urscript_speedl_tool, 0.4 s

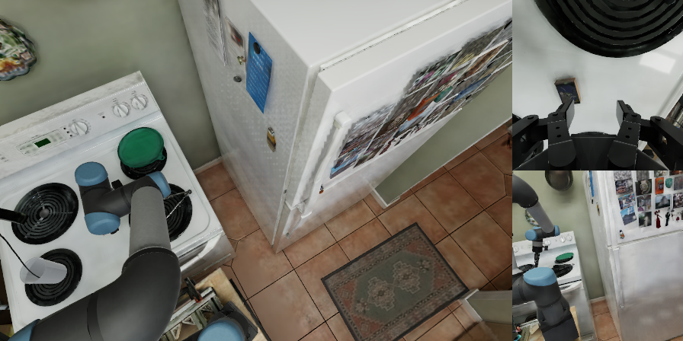R -513 957 225, -23 94 -26, 65 -6 -76, 50. Camera 1058, 0 91 41, 100 0 0

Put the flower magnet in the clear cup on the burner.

speedl(in_tool([0.179, 0.188, -0.125, 0.12, -0.49, 0.61]), a=5)
rq_move(106)
